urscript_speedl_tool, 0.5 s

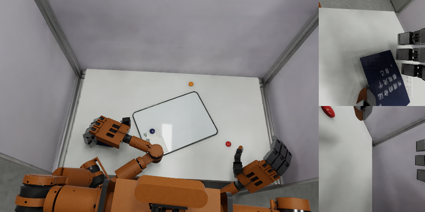R 489 1120 285, 8 63 77, -100 1 10, 114, tips -129 -30 147, -226 -162 111, -204 -195 108, -176 -221 95. L -234 1178 371, 3 98 -19, -91 -5 -40, 75, tips -130 51 137, -177 145 122, -142 164 127, -115 188 116. Camera 1214, 2 91 42, 100 -2 0

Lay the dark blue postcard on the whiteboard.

speedl(in_tool([0.000, 0.000, 0.000, 0.00, 0.00, 0.00]), a=5) # right
rq_move(0) # right
set_thumb([0.000, 0.000, 0.000]) # right
set_index([0.000, 0.000, 0.000]) # right
set_middle([0.000, 0.000, 0.000]) # right
set_ring([0.000, 0.000, 0.000]) # right
speedl(in_tool([-0.009, -0.054, -0.005, -0.03, 0.00, 0.22]), a=5) # left
rq_move(100) # left
set_thumb([0.000, 0.000, 0.000]) # left
set_index([0.000, 0.000, 0.000]) # left
set_middle([0.000, 0.000, 0.000]) # left
set_ring([0.000, 0.000, 0.000]) # left
